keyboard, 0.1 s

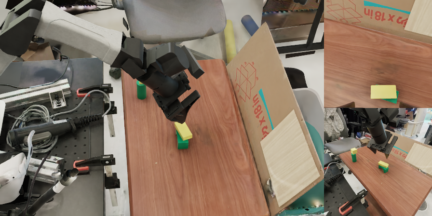R 37 896 801, 57 79 23, 37 1 -93, 74. Camera 1009, 0 74 67, 100 0 0

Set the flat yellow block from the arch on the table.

> f1
